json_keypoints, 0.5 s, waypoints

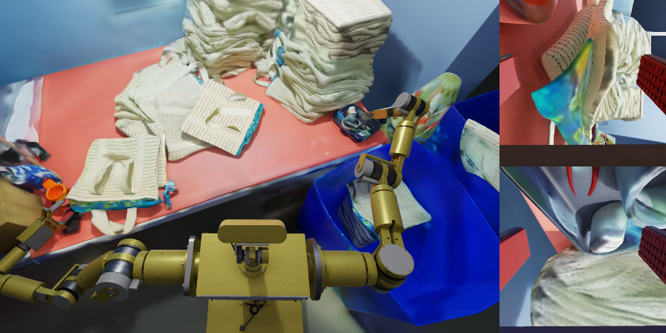R 772 -589 111, 58 15 -80, -24 97 1, 82. L 283 825 91, 89 -40 -21, 19 -8 98, 83. Camera -113 -5 1192, 47 2 -88, 1 -100 -2
{"right": {"points": [702.8, -606.9, 206.8, 784.8, -638.4, 110.4, 760.1, -539.4, 111.1]}, "left": {"points": [175.5, 873.5, 115.6, 292.5, 821.4, 141.2, 272.8, 829.3, 40.4]}}

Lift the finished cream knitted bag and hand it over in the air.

{"right": {"points": [702.9, -607.3, 206.8, 784.9, -638.8, 110.3, 759.9, -539.3, 111.0]}, "left": {"points": [247.7, 840.1, 110.4, 364.9, 788.0, 135.1, 344.7, 796.7, 34.5]}}
